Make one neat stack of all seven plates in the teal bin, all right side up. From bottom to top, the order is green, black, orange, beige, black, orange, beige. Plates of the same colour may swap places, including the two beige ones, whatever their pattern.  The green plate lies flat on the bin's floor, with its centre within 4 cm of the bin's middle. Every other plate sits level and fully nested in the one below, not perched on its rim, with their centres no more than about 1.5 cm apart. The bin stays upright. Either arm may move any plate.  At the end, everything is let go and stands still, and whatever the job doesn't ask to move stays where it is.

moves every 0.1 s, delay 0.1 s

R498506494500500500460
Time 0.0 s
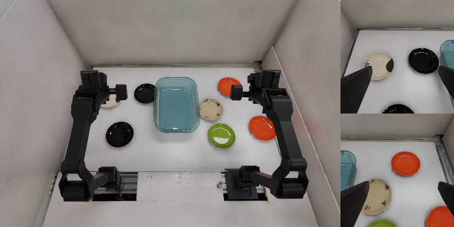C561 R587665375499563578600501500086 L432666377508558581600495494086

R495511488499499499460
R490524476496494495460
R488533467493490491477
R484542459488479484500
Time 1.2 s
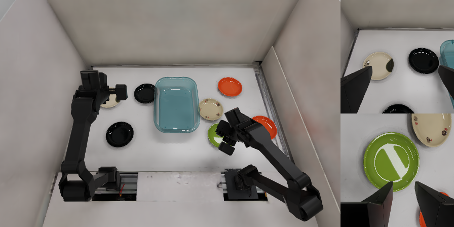C561 R568704337499591541541463583027 L432666377508558581600495494086

R488544468497483488500
R492534479499494495500
R496524489
R498511497
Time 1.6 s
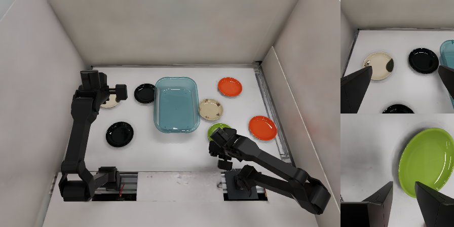C561 R563720326502592538517462591027 L432666377508558581600495494086

R500504498
hold
hold
R502506504
R503512509
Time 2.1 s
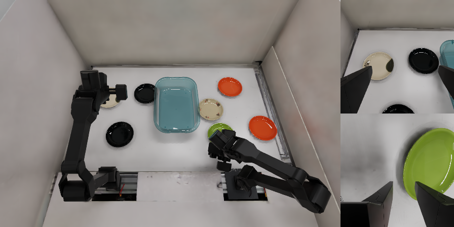C561 R563722326503592538517462591027 L432666377508558581600495494086

R503518511
R502521511500500499500
R502518508500500499492
R501513506500500500492
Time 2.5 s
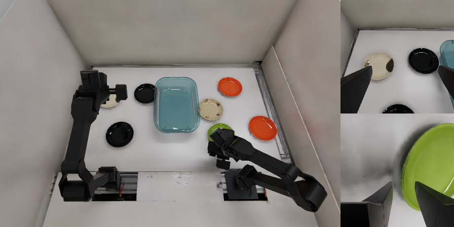C561 R564728330503592538517462591024 L432666377508558581600495494086

R501510504
R501507503
R500504501500499500494
R500502500500499500494
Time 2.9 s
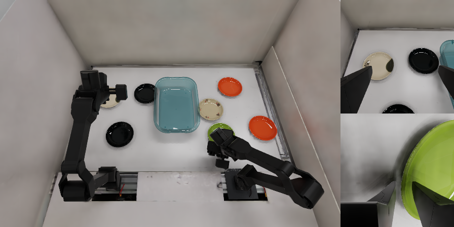C561 R565732332503592538517462591015 L432666377508558581600495494086

R500501500500500500486
R500500500500500500488
R500500500500500500491
R500500500500500500491
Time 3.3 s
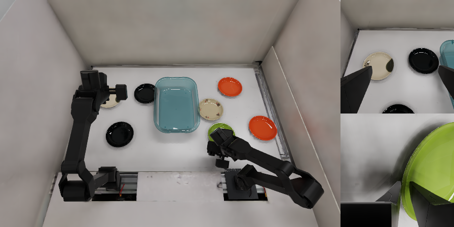C561 R565732332503592539516461591009 L432666377508558581600495494086

R501501499500500499491
hold
hold
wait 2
R501492501 L502505503500501500460
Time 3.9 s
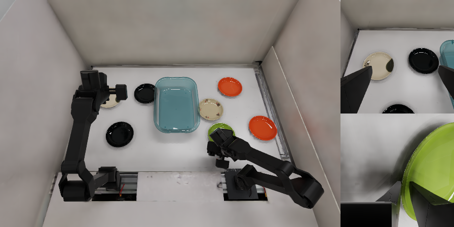C561 R565732332503592539516461591009 L432666377508558581600495494086

R500483503 L504511505500501501460
R500466505 L508522510499508505460
R501455505 L511529514498515509478
R499440504501499501494 L511532516497524515500
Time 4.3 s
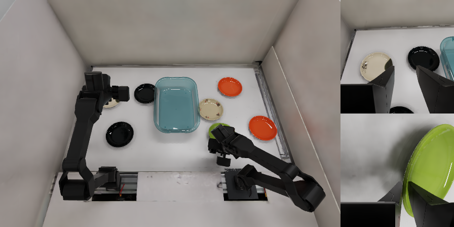C561 R565721333504592538516462591004 L435673380513560579599501483028

R499433502 L512531515497529518500
R491434509502496500500 L511529513498532519500
R484441516503493500500 L510527512498532519500
R474456525504489500500 L509525512498532520500
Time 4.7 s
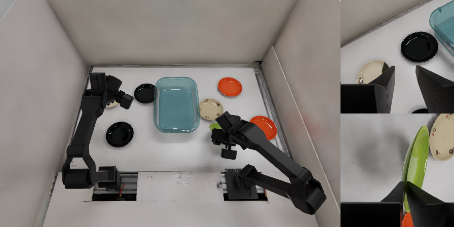C561 R563699335502592539513461591002 L439684384527567570584520449027

R469468531504486500498 L510524511498532520500
R460482540505484500498 L509524510498532520500
R454489546506483501498 L509524510498532521500
R449496549506484501498 L509524511498532521500
